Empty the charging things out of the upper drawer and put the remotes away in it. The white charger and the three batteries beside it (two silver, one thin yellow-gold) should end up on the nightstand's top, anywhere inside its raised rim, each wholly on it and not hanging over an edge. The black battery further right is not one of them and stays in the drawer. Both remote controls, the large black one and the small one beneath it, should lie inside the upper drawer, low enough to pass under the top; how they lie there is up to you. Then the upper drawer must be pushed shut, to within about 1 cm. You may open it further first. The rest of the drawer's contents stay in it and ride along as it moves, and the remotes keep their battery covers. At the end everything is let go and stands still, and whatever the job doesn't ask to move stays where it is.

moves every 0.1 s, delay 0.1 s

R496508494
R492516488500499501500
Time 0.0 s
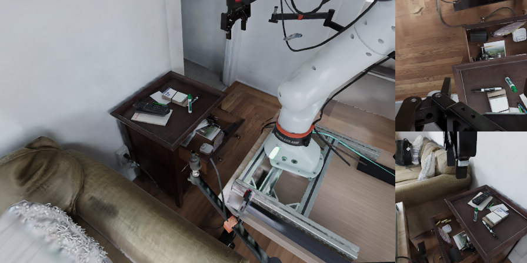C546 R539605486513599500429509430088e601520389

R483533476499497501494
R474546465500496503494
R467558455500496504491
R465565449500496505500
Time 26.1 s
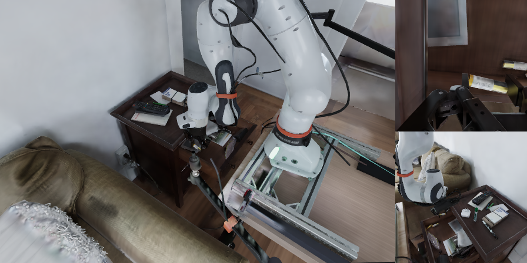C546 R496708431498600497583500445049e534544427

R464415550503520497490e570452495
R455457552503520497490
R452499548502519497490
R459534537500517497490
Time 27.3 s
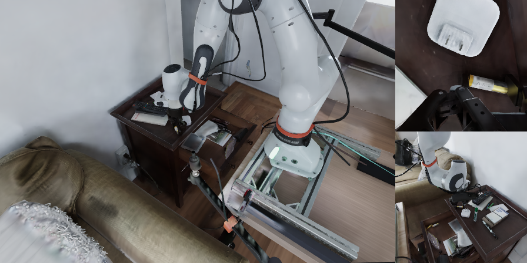C546 R474709451501600498561498421049e536550441

R498498507
R498498507
R498498507
R498498506
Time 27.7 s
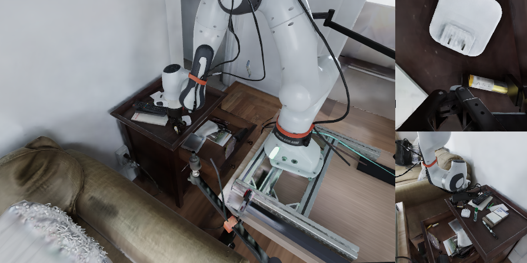C546 R474709452500600499561499421049e535550441

R499498504
R500498502
hold
hold
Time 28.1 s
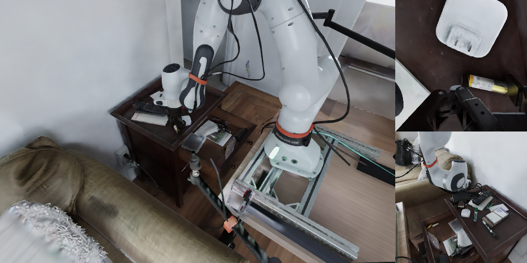C546 R473709453500600500561500420049e535550441

hold
hold
hold
hold
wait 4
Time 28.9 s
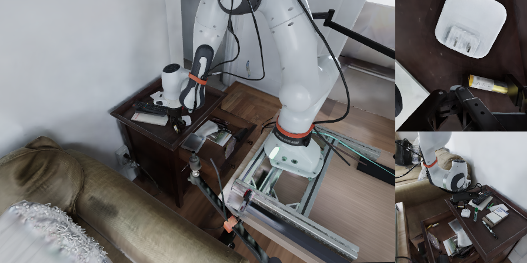C546 R474709453501600500561499421049e535550441

hold
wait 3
R500499500500500500514
R500499500500500500513
R500499499500500500513
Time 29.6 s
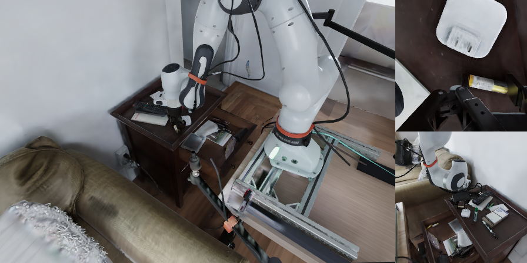C546 R474709453501600500561499421055e535550441

R501500499500500500507
hold
hold
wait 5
R501490500
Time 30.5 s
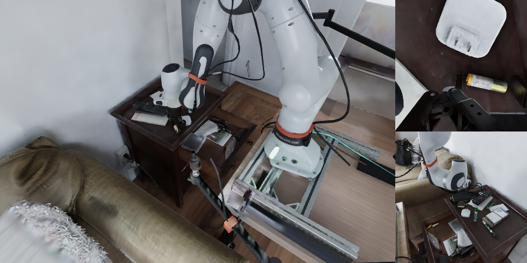C546 R474709453501600500561499421062e536549440

R500479500
R513466490499496502500
R527456480497493503500
R549461466495487504500
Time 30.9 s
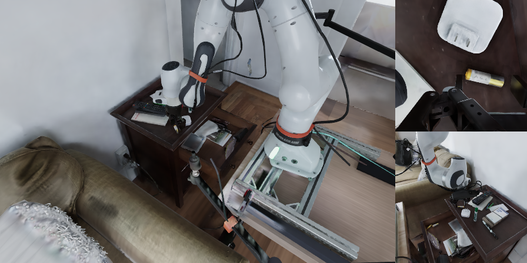C546 R474703451500600500563500422062e540545439

R566469457493483505500
R574483450493480506500
R576494447492478508500
R569513450492477509500
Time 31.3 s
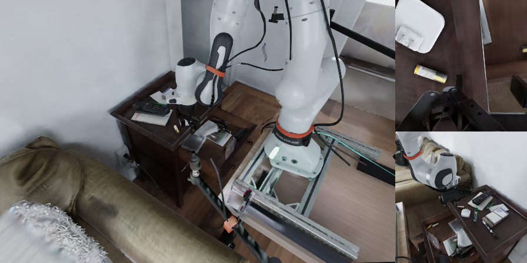C546 R495698437499600493575496434062e549537437

R561528454492477510500
R544537465493480509500
R530544472494483508500
R514540480495486507500
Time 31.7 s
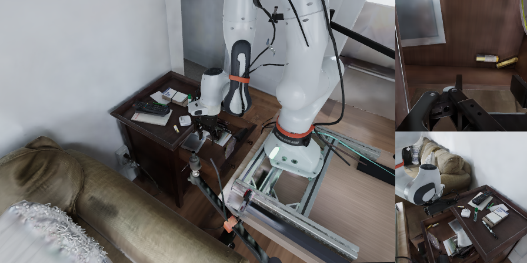C546 R513705425495599485587497450062e546539438

R506535487496489506500
R500526494497492505500
R496520500498494505500
R493513503499496505500
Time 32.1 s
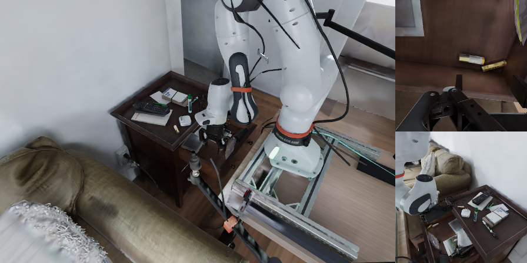C546 R517712421495598482590496457062e538546440

R492509504500497505500
R491506504500498504500
R491505503500498504500
R491505503500498504500
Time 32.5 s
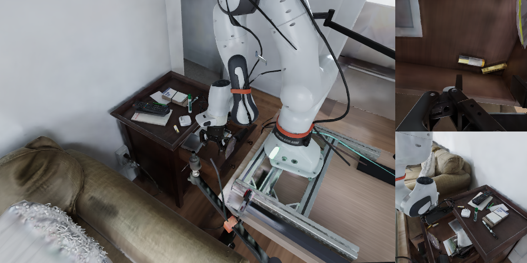C546 R518714421495598481591497458062e536549441

R492505503500498504500
R494505503500498503500
R496504502
R498503501
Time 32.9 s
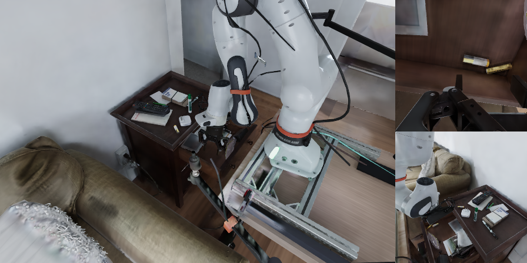C546 R516715421492598481591499459062e536550441

hold
hold
hold
hold
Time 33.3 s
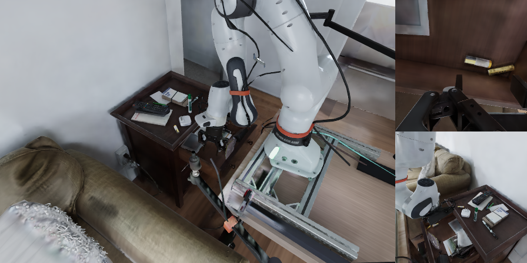C546 R515716422492598481592500460062e534552441

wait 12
R499510498
R498522495
R497534492
R495542490
R495545491
R495543494
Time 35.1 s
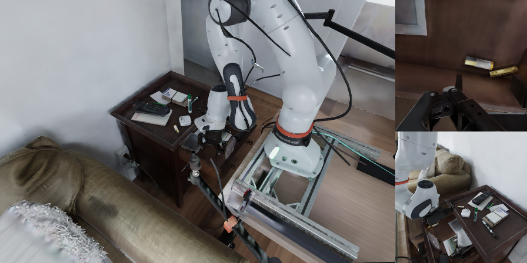C546 R515721419492598482591500460062e529557440

R496536496
R497531498
R498527498
R498524499
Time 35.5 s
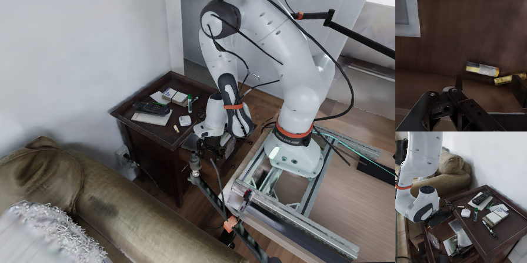C546 R514728418492598481591499460062e524564439

R498522498
R498521498
R498520498e494523507
R498520497e494523507
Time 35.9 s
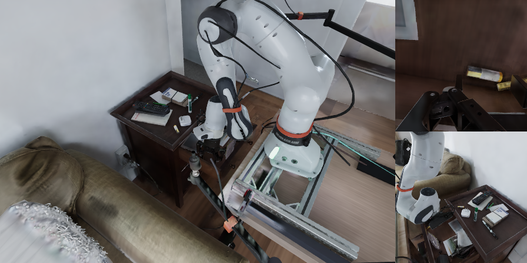C546 R514731418492598482591499460062e522568440

R498517496
R498514494
R498512495
R498511496
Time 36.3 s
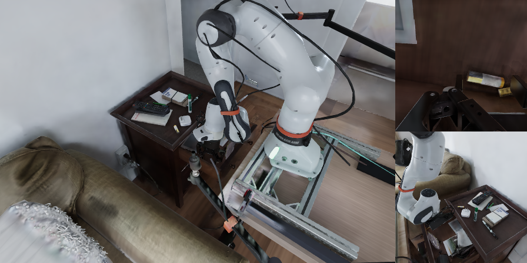C546 R514733418493598482592500460062e521570440

R498510496
R498510496
R498509496
R499507497
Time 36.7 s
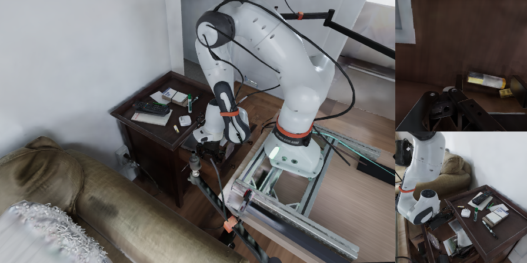C546 R514735418493598482592500460062e520572440

R499504499
hold
hold
R500497501
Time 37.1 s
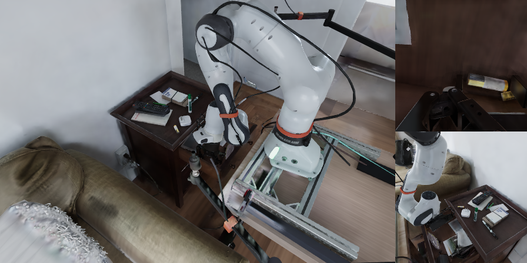C546 R513737417492598481591500460062e520574441

R500497500
R500497500
R500497500
R500497500
R500497500
R500497500
R501497500
R501497500
R501498500
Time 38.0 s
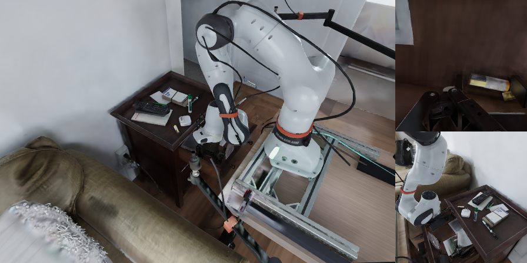C546 R513736417491598481591500460062e520574442

R502498499
R502499499
R502500499
hold
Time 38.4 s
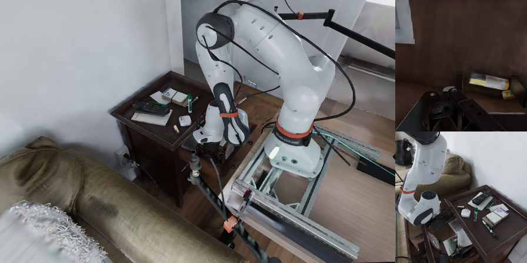C546 R513736417492598481591500460062e521573442

hold
hold
hold
R500501500500500500460
R500501500500500500460
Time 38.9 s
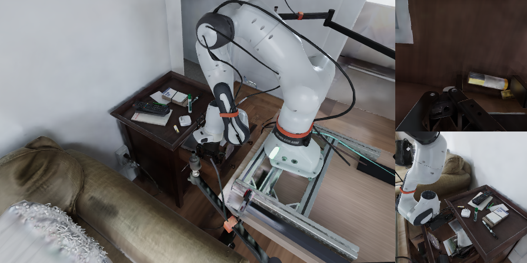C546 R513736417492598481591500460059e521573442

R500501500500500500460
R500501500500500500460
R500501500500500500460
R500501500500500500460
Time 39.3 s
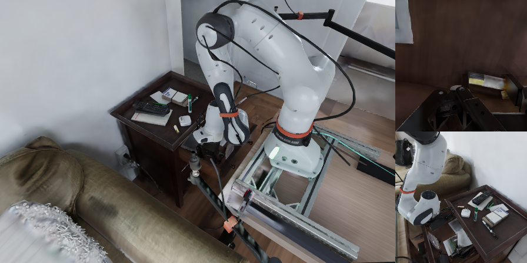C546 R513736417492598481591500460049e521573441

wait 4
R501490501
R501479503
R502455504500502500490
R503433505500503500490
R502412506500506499490
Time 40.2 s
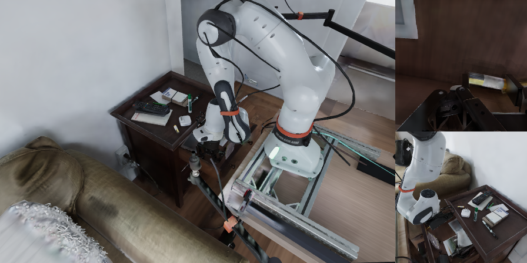C546 R512730417491598481591501460049e525565441

R500398507500508499490
R482405517500510499490
R466418529501510498490
R448446544503510498490
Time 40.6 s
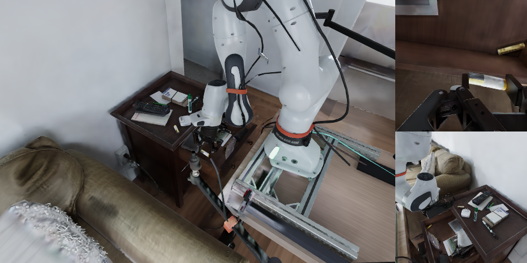C546 R506705418489597479588500453049e542545441

R434470551503510498490
R420488549501510499490
R411497543499510500490
R406505539497510501490
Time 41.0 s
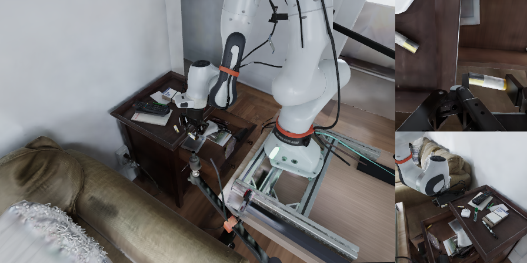C546 R490696432490598486585501447049e554538443

R405511538496511501490
R416522533495510500490
R426530528495509500490
R449534519496507500490
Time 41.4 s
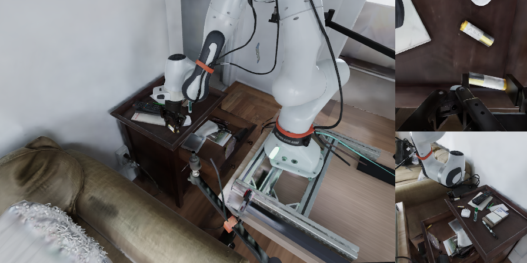C546 R464697444487598486580502441049e547547449

R467536512497505500490
R482530507497504499490
R488522506498503500490e490524511
R491513506499503500490
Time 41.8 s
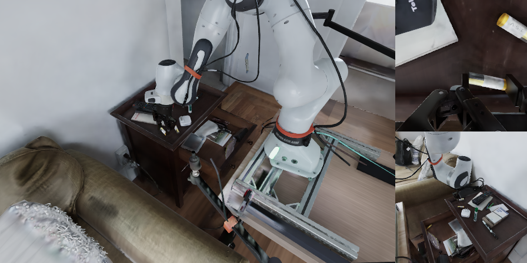C546 R458706445488598484579500439049e541556453

R492507507
R494504506
R494503506
R495503506
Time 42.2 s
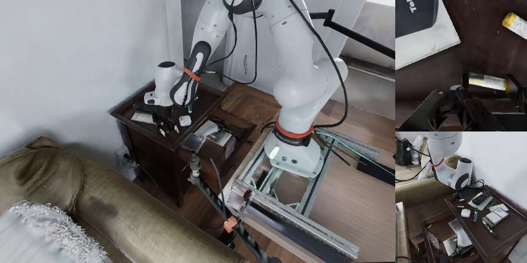C546 R457707445487598484579500438049e540558454

R495503506
R496503505
R498503503
R499502501
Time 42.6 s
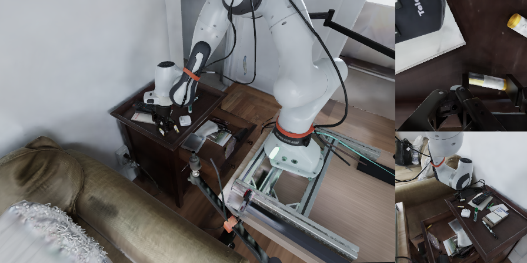C546 R456708447487598484578500437049e540559454

hold
hold
hold
hold
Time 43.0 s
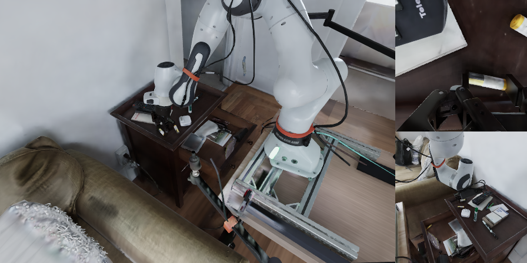C546 R455708447487598484578500437049e540559455

R501499500500500500514
R501499500500500500513
R501499500500500500513
R501499500500500500507
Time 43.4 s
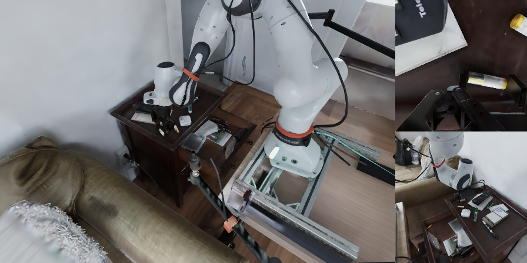C546 R455708447487598484578500437058e540559455

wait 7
R501487500
R501475499
R517468488500511498500
R535466477500521496500
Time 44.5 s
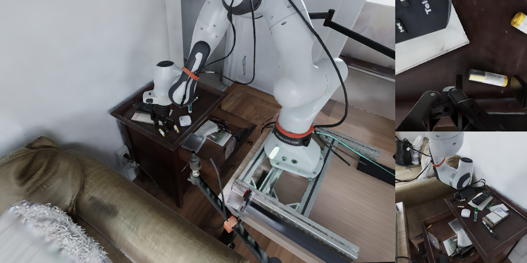C546 R455706447487598485577500436062e541558453

R558474463500534493492
R570481453501542492492
R577487449502547491490
R579488448503549491500
